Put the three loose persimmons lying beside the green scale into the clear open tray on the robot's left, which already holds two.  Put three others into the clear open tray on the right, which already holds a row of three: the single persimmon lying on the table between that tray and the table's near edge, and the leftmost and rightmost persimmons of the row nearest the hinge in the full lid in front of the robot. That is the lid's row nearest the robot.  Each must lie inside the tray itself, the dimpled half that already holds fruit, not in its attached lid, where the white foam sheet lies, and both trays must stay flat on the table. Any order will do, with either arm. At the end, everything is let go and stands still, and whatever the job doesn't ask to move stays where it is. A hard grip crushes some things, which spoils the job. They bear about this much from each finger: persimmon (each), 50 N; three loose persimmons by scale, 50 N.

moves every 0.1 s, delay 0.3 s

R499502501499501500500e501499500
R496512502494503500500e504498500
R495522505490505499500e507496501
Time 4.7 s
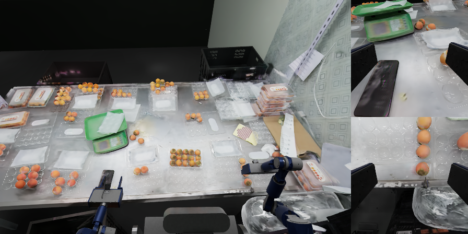C549 R612753370499595530600500504087e624744321 L414766366497537593600504501087e416750223

R496531505486508497500e510494502
R499540503484511495500e512492503
R505546499484513491500e514492502
R513547492484514488500e514491502
R519542489487513487500e512492501
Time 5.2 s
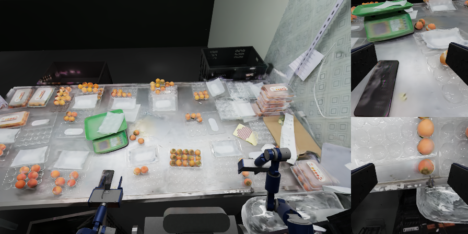C549 R610765374506599513599496490087e627741322 L414766366498537593600504501087e416750222

R519534488491510488500e510494500
R513521490494506493500e507497500
R506508494497502497500e502499500
R501503496
R500502496
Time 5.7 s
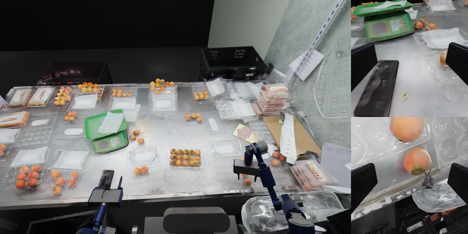C549 R618784371525596491592473472087e633737323 L414766366498537593600504501087e416750222

R500502496
R500502496
R500502496
R500502498
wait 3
R502504498500500500495
R503509497499500500495
R503511497499501500489
R503510497500500500489
R503512498500500500489
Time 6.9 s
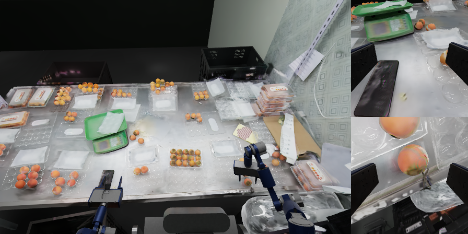C549 R619786370526596490592472472083e634738322 L414766366498537593600504501087e416750222

R504513499500500500489
R504513499500500500494
R502509499
R501504500
R501503500
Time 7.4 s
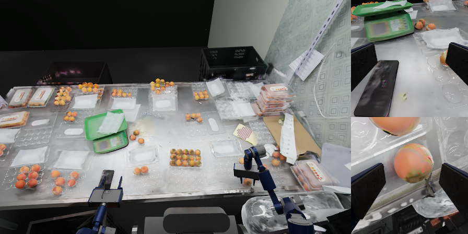C549 R621793369526596490592472472064e635740320 L414766366498537593600504501087e416750222

R501502500500500500495
R500501500500500500495
R500500500500500500489
R500500500500500500489
R500500500500500500489
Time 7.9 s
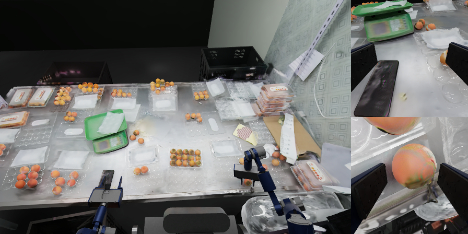C549 R621794369526596490592472472060e635740319 L414766366498537593600504501087e416750222

R500500500500500500489
R500500500500500500489
R500500500500500500495
R500500500500500500495
R498494501500500500495
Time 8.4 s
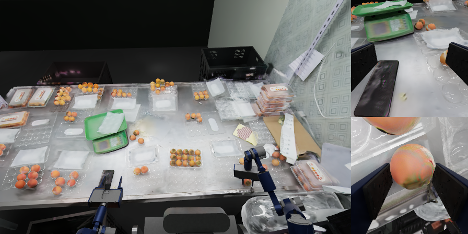C549 R621794369526596490592472472048e635740319 L414766366498537593600504501087e416750222

R497489501500500500505
R497487501
R497486501
R497491501
R497491501
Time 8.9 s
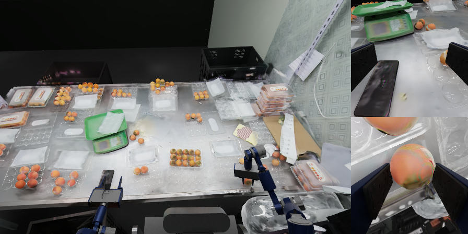C549 R621791369526596489592471472048e635739320 L414766366498537593600504501087e416750222

R497488501
R497487501
R496486501
R497491501
R499497500
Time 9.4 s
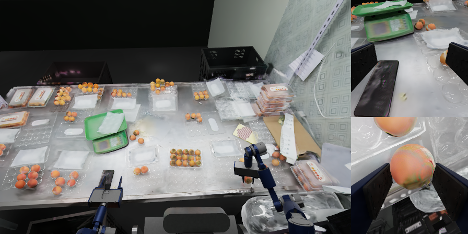C549 R619785369526596489592472472048e634737323 L414766366498537593600504501087e416750222

hold
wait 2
R483501516502498505500e491497507
R442502549506495516500e472490522
R410497568509493523500e458482531
R422492554508494518500e465483524
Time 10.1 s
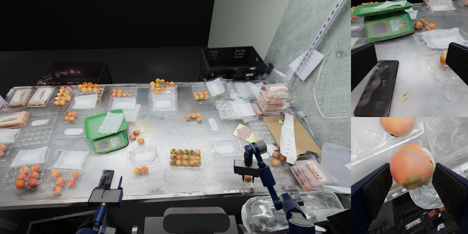C549 R615782372524597491593475472048e630735326 L414766366498537593600504501087e416750222

R465494522504497508500e484492510
R494498504
hold
hold
hold
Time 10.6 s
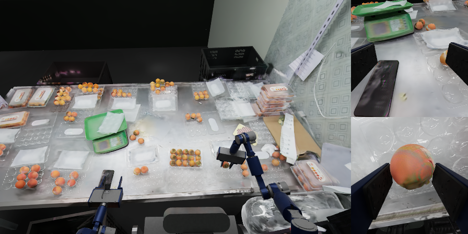C549 R587781392499600501598501479048e618731334 L414766366498537593600504501087e416750222

R500506500
R500512501
R501514501
R501514500
R501514500
R501514501
R500513501
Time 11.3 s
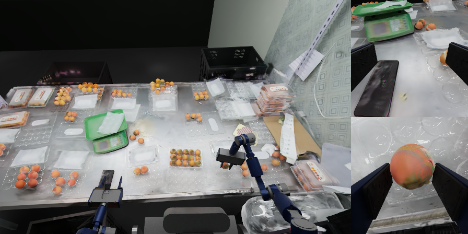C549 R587786392499600501598501479048e619732333 L414766366498537593600504501087e416750222

R500507500
R501503499
R500503500
R500502500500500500514
R500501500500500500512
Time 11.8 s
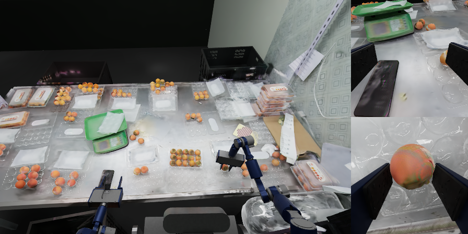C549 R588791392499600501598501479048e619734331 L414766366498537593600504501087e416750222

hold
hold
hold
hold
R500494500
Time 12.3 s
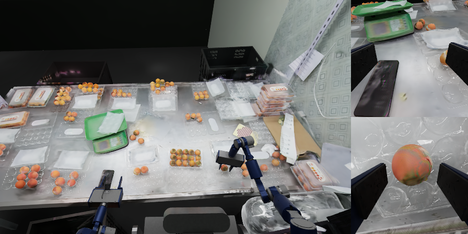C549 R587791393499600501598501479060e619734331 L414766366498537593600504501087e416750222

R500488500
R500486500
R500488500
R500488500500500500495
R500487500500500500495
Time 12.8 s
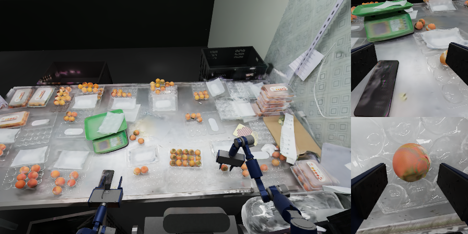C549 R587788392499600501598501479060e619733332 L414766366498537593600504501087e416750222

R500486501500500500493
R500488501500500500495
R500494500
hold
hold
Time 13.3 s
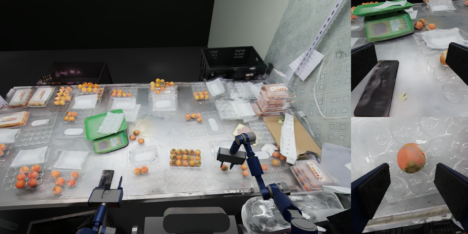C549 R587782392499600501598501479052e619731334 L414766366498537593600504501087e416750222

hold
R499500503501499500500e500500500
R496502509505495500500e503500499
R492505517509491501500e507502497
R488506524512487501500e509502496
R482506528516483502500e511503495
R475504528518480503500e514503493
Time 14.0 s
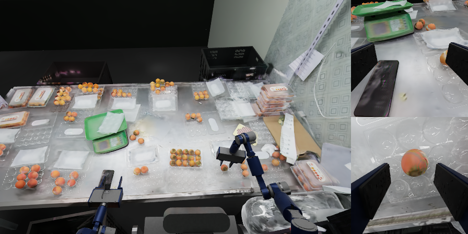C549 R585782397498600508599503486052e621730333 L414766366498537593600504501087e416750222

R469503525518478503500e515502493
R463501521518477503500e515502492
R460499513518477504500e516502491
R458497506518477505500e517502490
R458497499516479505500e516501491
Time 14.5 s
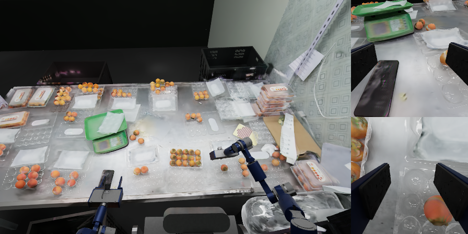C549 R570783411484591537596506527052e628732330 L414766366498537593600504501087e416750222

R460496493514481505500e514500492
R464494489512484505500e512500493
R471495488509487505500e510500494
R479496490507491503500e508500495
R488497493504495502500e504500497
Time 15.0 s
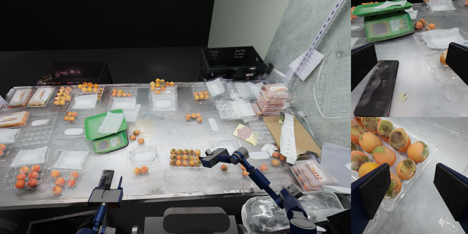C549 R548781409458575551578502562052e635733326 L414766366498537593600504501087e416750222

R496499497e502500499
hold
hold
hold
hold
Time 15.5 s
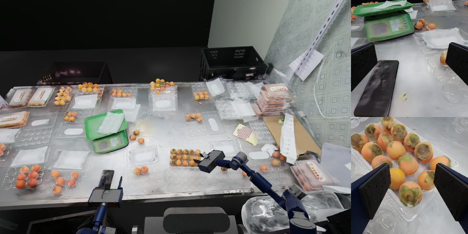C549 R542779406450570552572500570052e638733324 L414766366498537593600504501087e416750222

R501506498
R502512497
R502514496
R502512496
R501512498
R500513500
R500513500
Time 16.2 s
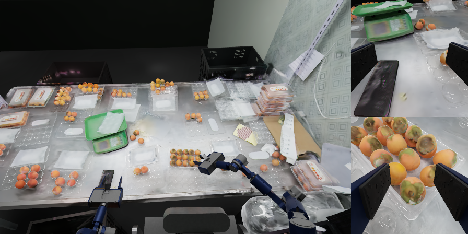C549 R542784404450570551572500570052e638734322 L414766366498537593600504501087e416750222

R500509500
R500505500
R500504500
R500502500500500500495
R500501499500500500495
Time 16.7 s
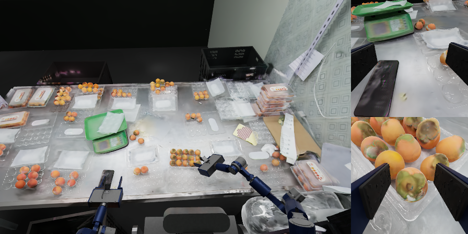C549 R543790405450570552572500570052e638736321 L414766366498537593600504501087e416750222

R500500499500500500489
R500500500500500500489
R500500500500500500489
R500500500500500500489
R500500500500500500489
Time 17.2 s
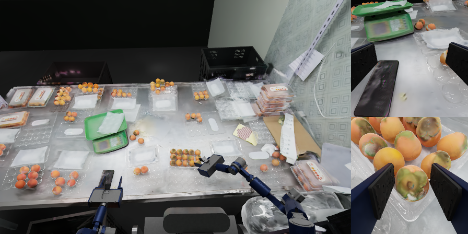C549 R543790405450570551572500570042e638736320 L414766366498537593600504501087e416750222

R500500500500500500505
hold
R500494500
R500488500
R499486500
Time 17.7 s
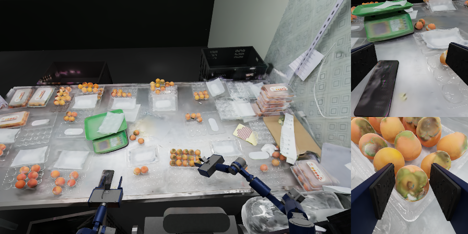C549 R543790405450570551572500570041e638736321 L414766366498537593600504501087e416750222

R500486501
R500486501
R500486500
R500486500
R501490501
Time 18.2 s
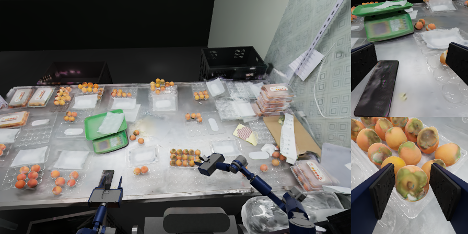C549 R542784404450570551572500570041e639734322 L414766366498537593600504501087e416750222

R501496501
hold
hold
hold
R510500501499500499500e505496501
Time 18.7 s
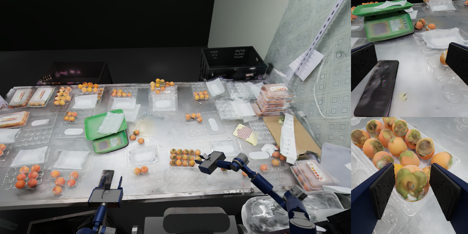C549 R543780404450570551572500570041e641731323 L414766366498537593600504501087e416750222

R535499505496500495500e516487501
R560494507493499492500e527477501
R570486506492499493500e533472499
R562482502493498495500e530473497
R539485500496498497500e520482497
R517494501e508492498
R503499500
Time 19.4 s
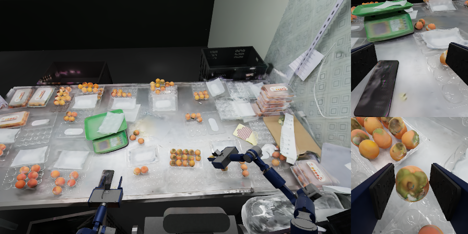C549 R570775407457580542569500572041e650723324 L414766366498537593600504501087e416750222

hold
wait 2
R500506500
R500512500
R499514500
R500514500
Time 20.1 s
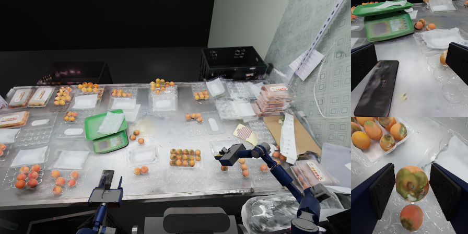C549 R575774407458581541569500572041e654720323 L414766366498537593600504501087e416750222

R500514499
R500509499
R500509500
R500512501
R500514500
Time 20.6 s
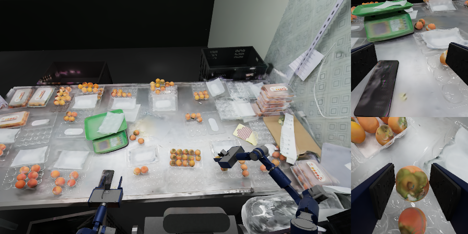C549 R575781407458581540569500572041e654723322 L414766366498537593600504501087e416750222

R500514499
R499514499
R499509500
R500504500
R500503500
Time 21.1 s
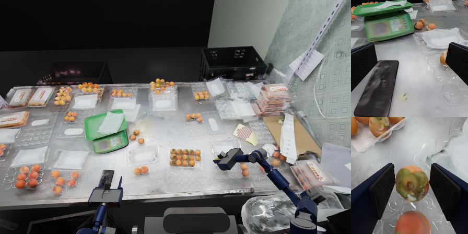C549 R575788407458581541569500572041e653725321 L414766366498537593600504501087e416750222

R500502500500500500514
R500501500500500500512
hold
hold
hold
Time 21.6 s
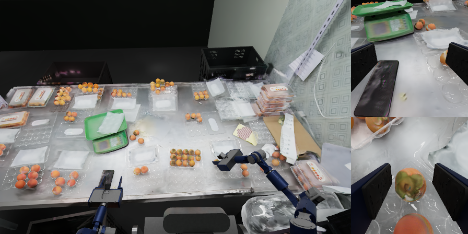C549 R574789407458581541569500572054e652726320 L414766366498537593600504501087e416750222

hold
R500494500
R500488500
R500486500
R500488500
R500488500
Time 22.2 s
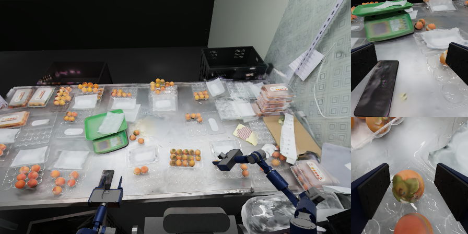C549 R574787407458581540569500572053e652725321 L414766366498537593600504501087e416750222

R501486501
R500486501
R500486500
R500486500
R500486501
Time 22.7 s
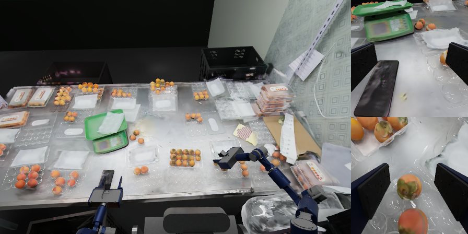C549 R574780407458581540569500572053e653722322 L414766366498537593600504501087e416750222

R500492500
R500498500
hold
hold
R496501501e497501502
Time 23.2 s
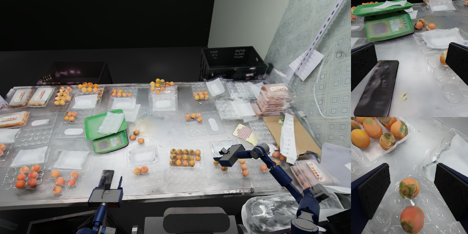C549 R574775407458581541569499572053e653721323 L414766366498537593600504501087e416750222

R481506504500502501500e487506507
R462510508500503502500e474511513
R443512508501502503500e461514518
R428510507502502503500e452514520
R418506504503501503500e444512520
R411500500504500504500e440509517
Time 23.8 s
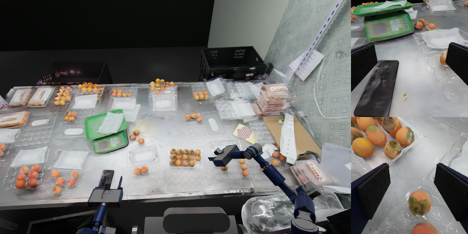C549 R560779410458580542572501570053e643724327 L414766366498537593600504501087e416750222

R411495496505500504500e439506513
R416489492506499503500e442502509
R428486490506498503500e451498506
R444487490505498503500e463497503
R467491494503499502500e477498501
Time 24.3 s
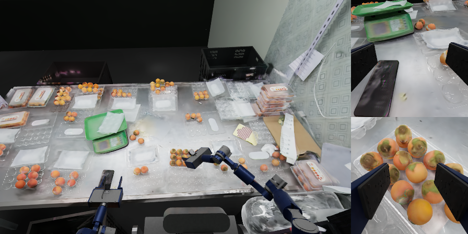C549 R515779408453574549573501568053e616728334 L414766366498537593600504501087e416750222

R487496497e491499500
R498499500
hold
hold
hold
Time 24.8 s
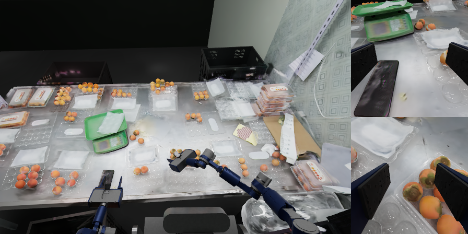C549 R499775405450570551572500570053e602728335 L414766366498537593600504501087e416750222

hold
R500506500500500500495
R500512500500500500495
R500514500
R500514500
R500514500
R500514501
R500514501
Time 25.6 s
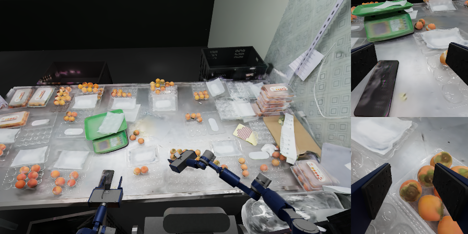C549 R499780405450570552572500569049e602729334 L414766366498537593600504501087e416750222

R500508500
R500508499
R500512500
R500514500
R500509499
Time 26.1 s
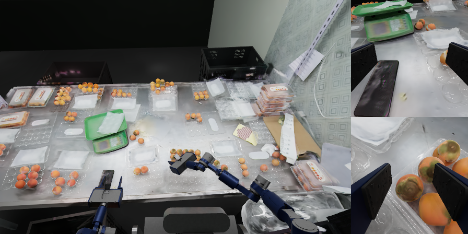C549 R499786406450570552572500569049e602731333 L414766366498537593600504501087e416750222

R500504500
R500504500
R500502499499500500495
R501502499499500500495
R500500500500500500489
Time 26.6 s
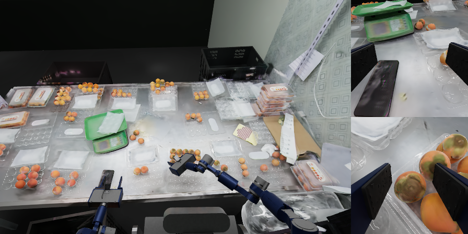C549 R498789406449569552572500570049e601732332 L414766366498537593600504501087e416750222

R500500500500500500489
R500500500500500500489
R500500500500500500495
R500500500500500500495
R500494500500500500495
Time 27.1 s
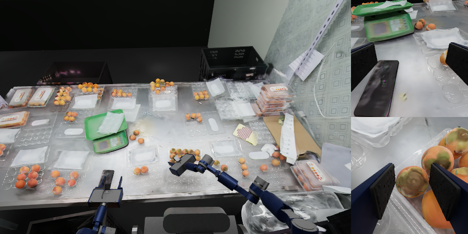C549 R499790406450570551572501570040e601732332 L414766366498537593600504501087e416750222

R500488500500500500505
R500487500
R500486500
R500486500
R500487500
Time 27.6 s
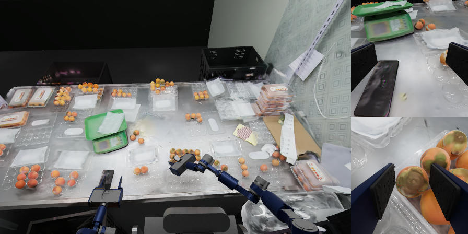C549 R499787405450570551572500570040e601732333 L414766366498537593600504501087e416750222

R500489501
R500488501
R500486500
R500486500
R500486500
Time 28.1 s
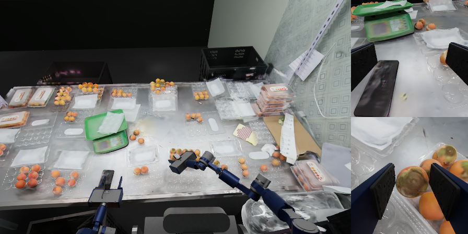C549 R499781405450570551572500570040e602729334 L414766366498537593600504501087e416750222

R500486500
R500486501
R500489501
R500494500
hold
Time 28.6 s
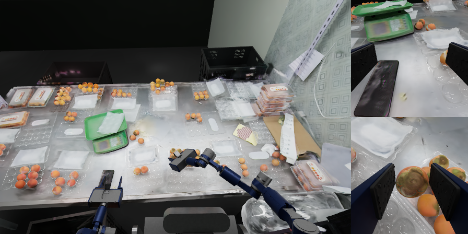C549 R499773405450570551572500570040e603727336 L414766366498537593600504501087e416750222

hold
hold
R508501500500500498500e505499501
R532505500499499494500e521497502
R561508497497497490500e541494502
R584508491495495486500e556489500
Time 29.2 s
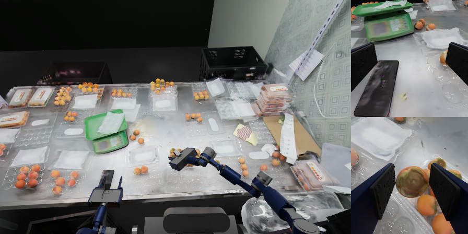C549 R500772405451571551572500570040e607725337 L414766366498537593600504501087e416750222

R599507482494494483500e565483496
R603503472493492482500e568478491
R599499463492491482500e563476486
R587496460492492484500e554476483
R568496465493494488500e542480484
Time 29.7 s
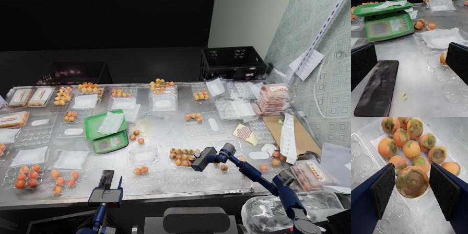C549 R545775398467586539562488578041e631719336 L414766366498537593600504501087e416750222

R541497478496496493500e525487489
R516499492498498497500e509495495
R503499499
hold
hold
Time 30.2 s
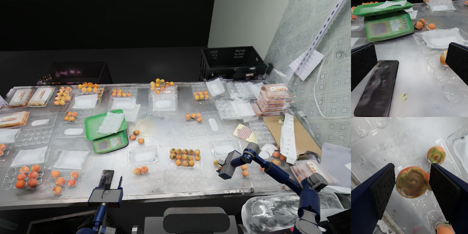C549 R575774384481594528550485585041e652711330 L414766366498537593600504501087e416750222

hold
R500506500
R500512499
R500514499
R500514500
R500514500
R500509500
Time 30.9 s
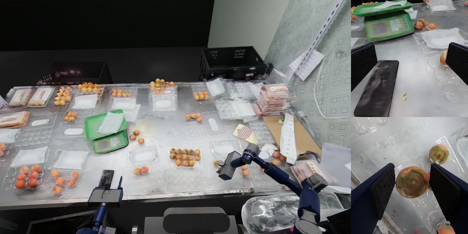C549 R575777384481594528550485585041e652712329 L414766366498537593600504501087e416750222

R500509500
R500513500
R500514499
R500514500
R500514500
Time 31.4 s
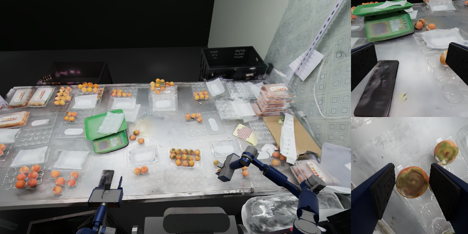C549 R575783384481594528550485585041e651715328 L414766366498537593600504501087e416750222

R500509500
R500504499
R500504499
R500502500500500500514
R500501500500500500512
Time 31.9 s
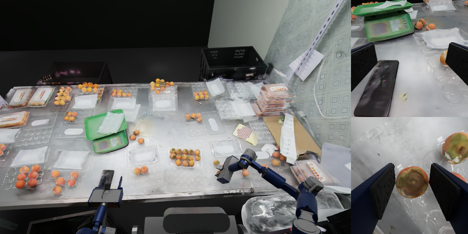C549 R575789384481594528550485585041e651717327 L414766366498537593600504501087e416750222

hold
hold
hold
hold
R500494500
